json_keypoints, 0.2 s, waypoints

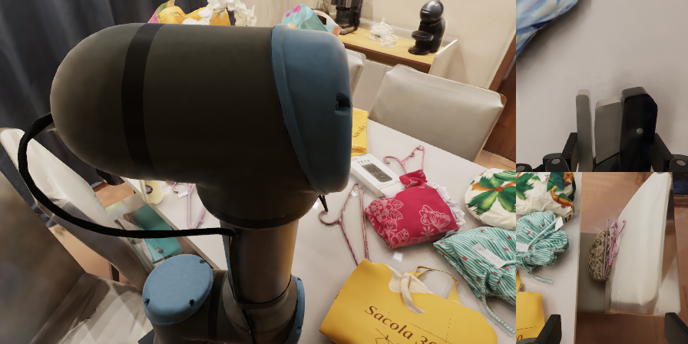R 369 -352 419, 47 2 -88, 1 -100 -2, 88. L 331 405 49, 0 0 -100, 12 -99 0, 61. Camera -119 -4 707, 55 54 -64, 70 -71 1
{"right": {"points": [312.9, -354.5, 524.8, 368.8, -298.2, 420.0, 370.1, -405.8, 418.1]}, "left": {"points": [330.9, 405.1, 169.4, 335.8, 364.7, 49.5, 325.9, 445.1, 49.4]}}

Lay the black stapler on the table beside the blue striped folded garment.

{"left": {"points": [328.0, 401.4, 167.4, 330.9, 381.2, 47.4, 325.9, 421.5, 47.4]}}
